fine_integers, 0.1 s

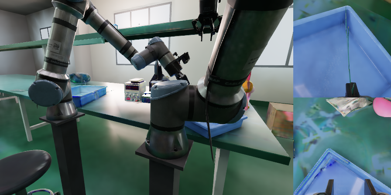R 370 -362 417, 47 1 -88, 0 -100 -1, 40. L 286 -321 162, 2 -64 -77, -89 -35 28, 2. Camera -422 -451 302, 85 46 -25, 47 -88 0
36979,-36248,41699,-30404,20,-7549,3964,28581,-32069,16226,21416,-13114,4997,234

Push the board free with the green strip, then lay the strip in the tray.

36994,-36243,41711,-30400,10,-7572,3986,29131,-31658,5868,19848,-11506,1525,22
